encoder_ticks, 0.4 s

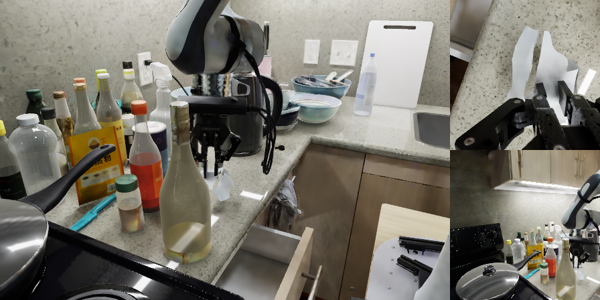R joints 22 14 -35 -132 24 135 36, 489 -91 77, -7 16 -98, 91 41 1, 20. Camera 159 469 422, 43 -81 -41, -88 -47 0
2301,2206,1645,549,2319,3587,2454,20

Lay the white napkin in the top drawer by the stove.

2317,2195,1632,540,2305,3581,2469,0
